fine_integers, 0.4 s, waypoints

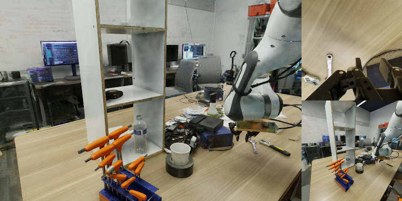R 469 -366 114, 19 -28 -94, 77 64 -4, 36. Camera 90 445 543, 78 -56 -29, -59 -81 0
46914,-36604,11439,12007,25693,-2608,3636

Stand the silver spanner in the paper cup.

46241,-49671,7441,13683,25704,-2439,3724
